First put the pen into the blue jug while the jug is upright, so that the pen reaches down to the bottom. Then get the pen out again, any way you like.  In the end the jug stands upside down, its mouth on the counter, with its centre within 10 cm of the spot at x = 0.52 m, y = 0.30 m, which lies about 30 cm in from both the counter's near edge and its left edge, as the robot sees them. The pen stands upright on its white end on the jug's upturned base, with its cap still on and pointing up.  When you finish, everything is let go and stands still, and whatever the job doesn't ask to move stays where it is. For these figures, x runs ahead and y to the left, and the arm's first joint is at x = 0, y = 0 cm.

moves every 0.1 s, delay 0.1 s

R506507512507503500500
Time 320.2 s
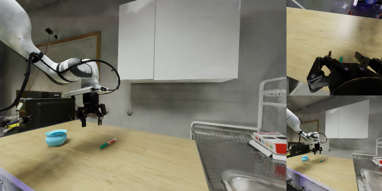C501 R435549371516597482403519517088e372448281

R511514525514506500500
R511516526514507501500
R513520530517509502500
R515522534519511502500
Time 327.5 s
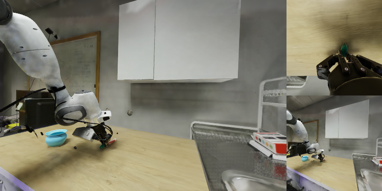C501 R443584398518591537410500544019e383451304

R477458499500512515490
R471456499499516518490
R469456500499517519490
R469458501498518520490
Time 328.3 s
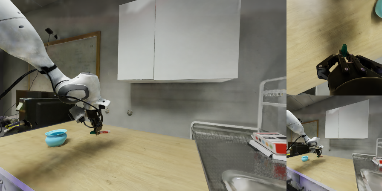C501 R427563397495594534433472568019e376448287

R467471504498520522490
R468475504497520522490
R468478504497520521490
R468479504497520521490
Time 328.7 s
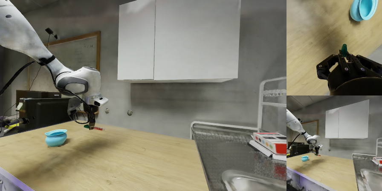C501 R417557398481592535453461579019e375448282

R468479504497520522490
R468479503497520522490
R468478503497520522490
R469478503497520522490
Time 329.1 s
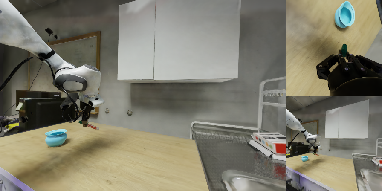C501 R408552399469587538477454586019e374448279

R468479501496520522490
R468480500496520522490
R467482498496520522490
R467482497496520522490
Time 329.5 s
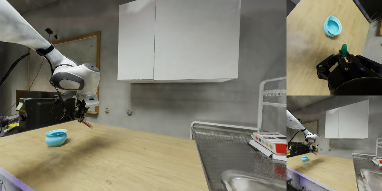C501 R400546401459580544503453588019e372448276

R466482496496520523490
R466482496496520523490
R466482496496519523490
R466484496496519523490
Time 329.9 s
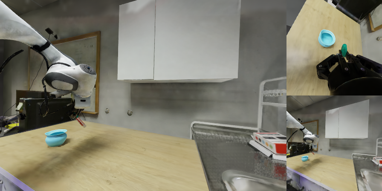C501 R391542401451571551529458586019e371449271

R466485495496519523490
R466490495495519523490
R467495496495520522490
R468499497495520522490
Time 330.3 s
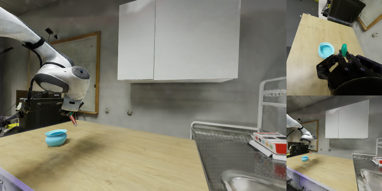C501 R381538401445560559551468580019e370450266

R469501497495521521490
R478502497495515515490
R480502496496514514490
R483500497496514514490
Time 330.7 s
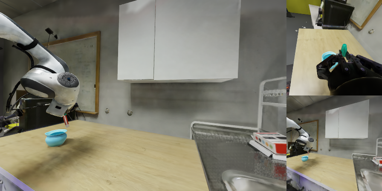C501 R374539401445551566567480572019e369451262

R483500498496514514490
R487501497496510510490
R488500498496508508490
R490500498496508508490
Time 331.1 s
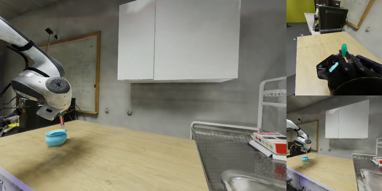C501 R370539401446546571575488565019e369452259

R489500499496508509490
R488501498496508509490
R488501498496508509490
R489501498496508508490
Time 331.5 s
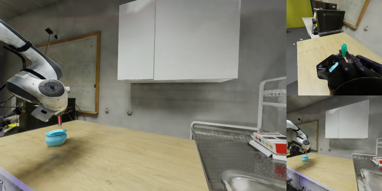C501 R367539402447542574579494560019e369452258

R492500498496506506490
R495499498497504504490
R497499498497503503490
R498499498497503502490
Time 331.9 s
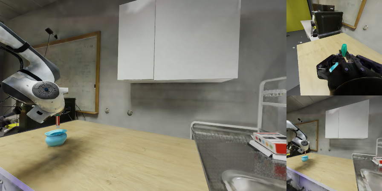C501 R365539402448541575581497558019e369452257

R498500498497502502490
R498500498497502502490
R498500498497502502490
R499500499
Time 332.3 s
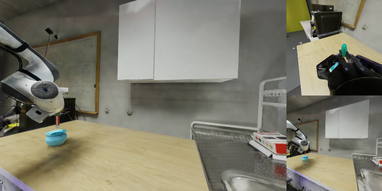C501 R365539401449542575582499557019e369452257

hold
hold
hold
hold
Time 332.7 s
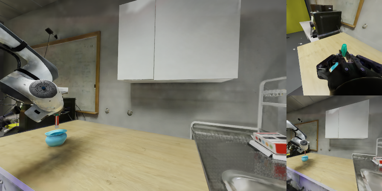C501 R365539401449542575583500556019e370453256

hold
R500515500
R500530500
R500542501
R501547503
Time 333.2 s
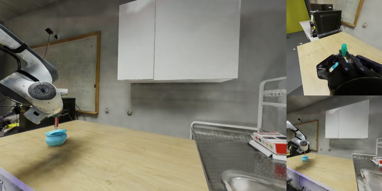C501 R365544400450543575583501555019e370452259

R500541505
R500535507
R501528508503498501490
R503522509503499501490
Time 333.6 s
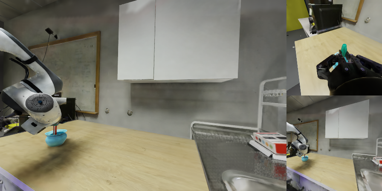C501 R364556399450545574583501556019e371449267

R504517509504499501490
R505511510504500501490
R505508511504500501490
R506507511504500501490
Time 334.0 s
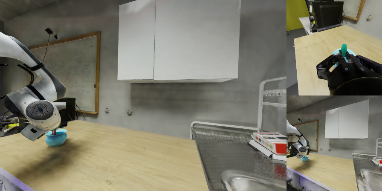C501 R363561398449545573583501556019e372448273

R506507511504500501490
R506507511504500501490
R506508511504500501490
R506505512504501501490
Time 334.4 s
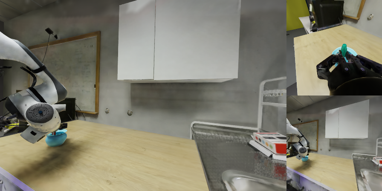C501 R363563398449545573582502557019e373448275

R507503512504501501490
R507503510503501500516
R507503509503500500516
R507503509503500500516
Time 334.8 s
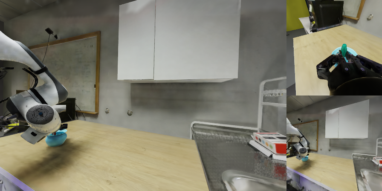C501 R363563399449544574583502556027e373448277

R507502509503500500507
R506501509503501500500
R504500507
R501499504
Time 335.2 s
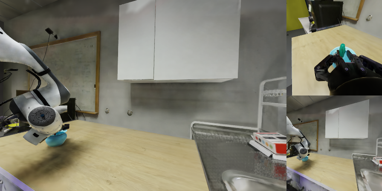C501 R365564401449543575583500556035e373448280

R500498502
R499498500
R499498499
R499498498
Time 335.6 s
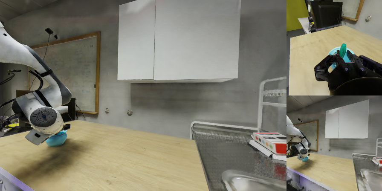C501 R365564402449542575583500556035e374448281

R499499498
R499499498
R499499498
R499499498
R499499498
R499499498
R499499498
R499499498
R499499498
R499499498
R499500498
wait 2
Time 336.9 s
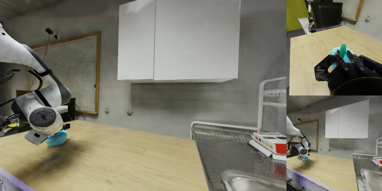C501 R365564401449542575583500556035e373448280

hold
hold
hold
R500500501500500500466
R500500501500500500466
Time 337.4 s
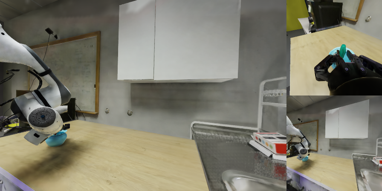C501 R365564401449542575583500556031e373448280

R500500501500500500469
R500500501500500500480
R500500501500499500482
R500500501500499500482
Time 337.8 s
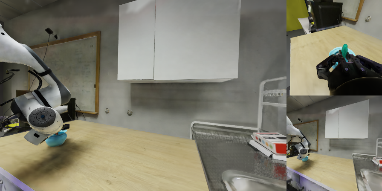C501 R365564401449542575583500556019e373448280

R500500501500499500482
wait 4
R500481500
R501462500
R502444501
R504433500
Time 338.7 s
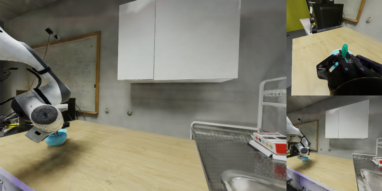C501 R364558402447541574581500558019e373448275

R512439507
R519448514499503499490
R527472523498503499490
R534493531498503499490
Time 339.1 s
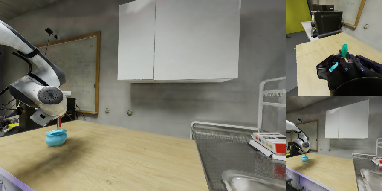C501 R367540405447540575581499558019e371450265

R538508534497502499490
R539519538496501500490
R538523541497500500490
R538525543
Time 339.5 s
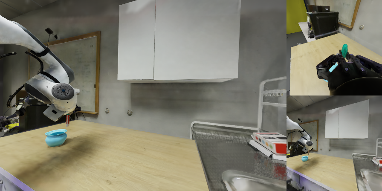C501 R377540413449541576583500556019e373449274

R537526543
R537527543
R534525539
R530529535
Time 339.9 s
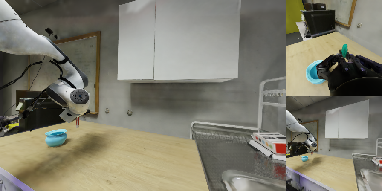C501 R387546423449541576583501555019e377448290

R525532530
R518526522
R512526516
R509524512
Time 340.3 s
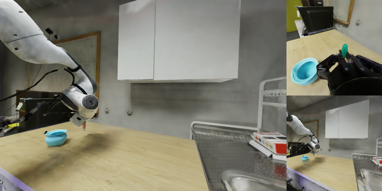C501 R392554429448543574582501557019e380450302

R507519510
R506517509
R505515508
R505513507
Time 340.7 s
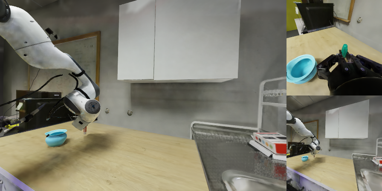C501 R392560430448544574582501557019e382451307

R505510506
R505509506
R505508506
R504507506
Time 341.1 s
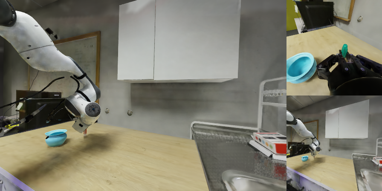C501 R392563430448544573582501557019e382452309

R504507506
R504508506
R504506506
R505504506
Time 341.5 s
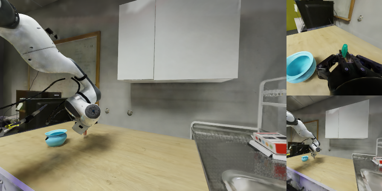C501 R392565430448543574582501557019e383452310

R505503506
R505503505
R504503505
R504503505
R504503504
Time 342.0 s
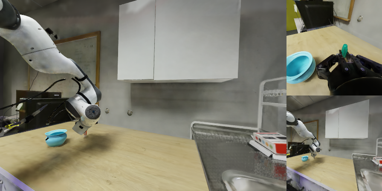C501 R393565431448542574582501557019e383453311

R503503503
R502503502
R500503501
R500503500
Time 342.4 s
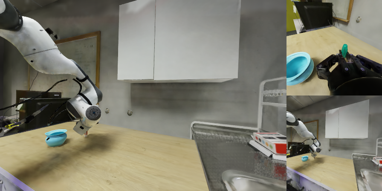C501 R394565432449541575583500556019e383453312

R499503499
R499503499
R499503499
R499503499
R499503499
R499503499
R499503499
R499502499499500499524
R500501499499500499524
R500501499499500499524
